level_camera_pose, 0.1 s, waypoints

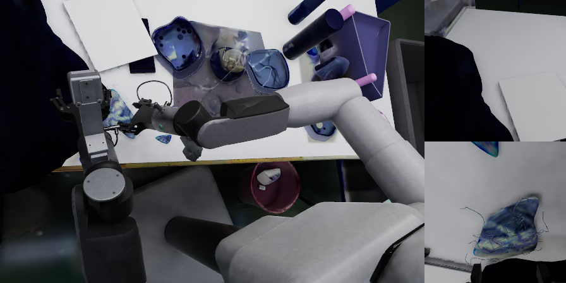R 84 778 204, -41 87 26, -55 -1 -83, 55. L -28 665 213, -22 56 80, 96 0 27, 70. Camera 849, 36 92 18, 93 -36 0
R521694301459587526445499417055 L493666303478556580596500527070

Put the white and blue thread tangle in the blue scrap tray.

R521697301459587526444499417054
